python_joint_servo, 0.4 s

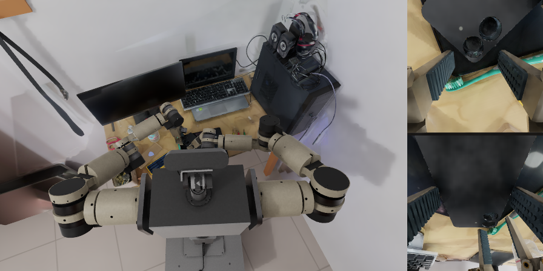R joints -25 115 -1 -54 -129 -68 44, 424 20 37, 28 23 -93, -65 76 -1, 72. L joints -139 -113 149 -44 -36 84 39, 463 99 31, -2 -14 -99, -100 10 0, 49. Camera -188 -18 1236, 49 -1 -87, -5 -100 -2
right.servo_j([-0.440, 2.010, -0.021, -0.938, -2.253, -1.194, 0.765])
right.gripper.move(0.072)
left.servo_j([-2.433, -1.979, 2.597, -0.774, -0.630, 1.465, 0.686])
left.gripper.move(0.049)

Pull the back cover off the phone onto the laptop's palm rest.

right.servo_j([-0.424, 1.966, -0.031, -1.045, -2.283, -1.204, 0.838])
right.gripper.move(0.061)
left.servo_j([-2.453, -1.949, 2.587, -0.856, -0.649, 1.530, 0.661])
left.gripper.move(0.050)
